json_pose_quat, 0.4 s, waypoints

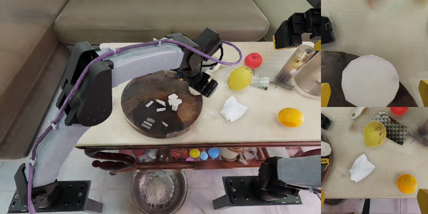R 275 -358 305, 47 1 -88, -1 -100 -1, 93. L 354 -158 86, 36 -35 -87, -70 -71 0, 93. Camera -77 -4 549, 58 -2 -82, -3 -100 1
{"right": {"position": [0.275, -0.358, 0.305], "rotation": [0.005, -0.970, 0.007, -0.244], "gripper": 0.093}, "left": {"position": [0.354, -0.158, 0.086], "rotation": [0.096, 0.894, -0.368, 0.238], "gripper": 0.093}}

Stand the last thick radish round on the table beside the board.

{"left": {"position": [0.360, -0.162, 0.060], "rotation": [0.093, 0.895, -0.373, 0.227]}}
